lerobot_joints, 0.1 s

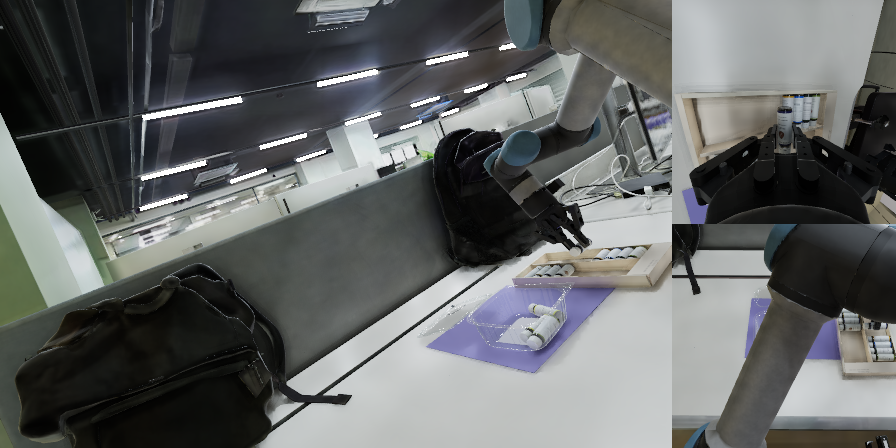R joints -216 -46 80 -102 -104 55, 544 -310 68, -44 2 -90, -90 -3 44, 21. Camera 71 598 381, 86 -51 -5, -49 -79 -37
{"j1.pos": -216.5, "j2.pos": -45.9, "j3.pos": 80.4, "j4.pos": -102.2, "j5.pos": -103.9, "j6.pos": 54.7, "grip.pos": 25}

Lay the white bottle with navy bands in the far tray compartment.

{"j1.pos": -216.7, "j2.pos": -45.7, "j3.pos": 79.9, "j4.pos": -101.6, "j5.pos": -103.9, "j6.pos": 54.9, "grip.pos": 0}
